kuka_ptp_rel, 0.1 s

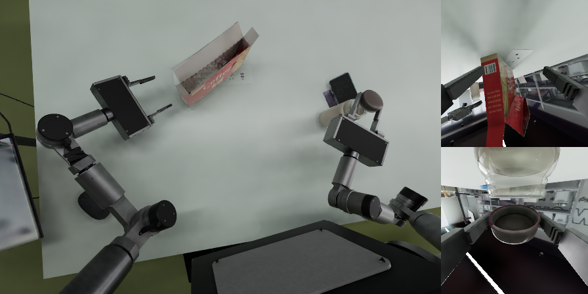R joints 100 -66 -138 -128 -65 101 -114, 412 -443 193, 76 -65 -8, 65 76 -1, 67. L joints -111 -116 67 -96 -27 94 -89, 595 157 65, 40 -76 -51, 92 32 23, 92. Torso joints 577. Base. Camera 342 104 723, 6 -15 -99, -22 -97 13

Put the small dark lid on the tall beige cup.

R: PTP_REL {A1 -0.03, A2 0.00, A3 -0.12, A4 0.19, A5 0.00, A6 -0.02, A7 0.27}
R: GRIP(55.3)
